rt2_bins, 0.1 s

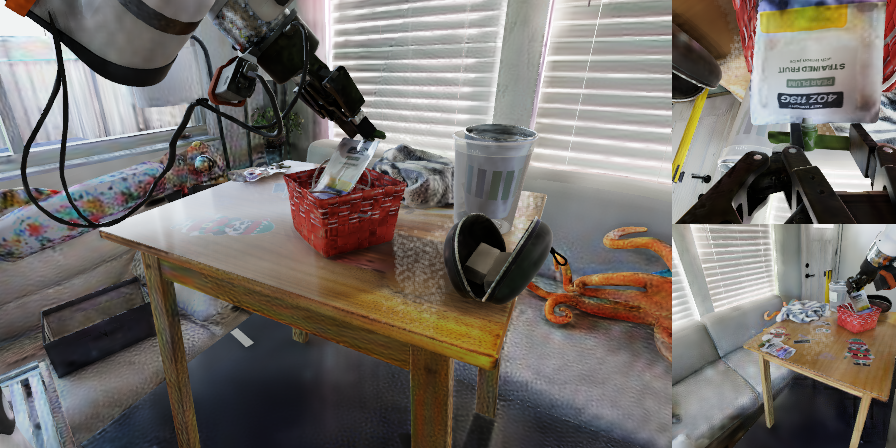R 504 -46 153, 59 -31 -74, 31 94 -14, 39. Camera 106 -439 248, 61 69 -39, 74 -67 -2

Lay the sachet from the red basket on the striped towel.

0 131 128 133 129 132 128 255
